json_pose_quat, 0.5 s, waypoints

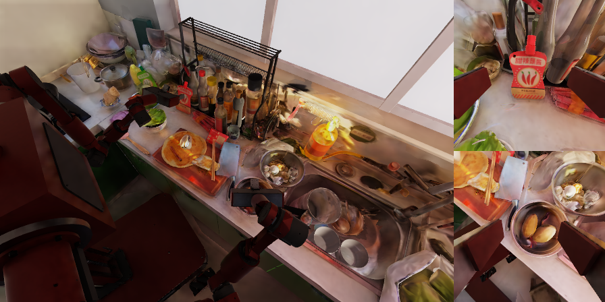R 509 -257 189, 32 46 -83, 80 -60 -2, 66. L 543 410 173, 78 40 -48, 45 -89 -2, 92. Camera 252 -449 910, 33 45 -83, 80 -60 0
{"right": {"position": [0.509, -0.257, 0.189], "rotation": [0.139, -0.857, -0.425, -0.257], "gripper": 0.066}, "left": {"position": [0.543, 0.410, 0.173], "rotation": [0.124, -0.839, -0.195, -0.492], "gripper": 0.092}}

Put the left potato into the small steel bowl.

{"done": true}
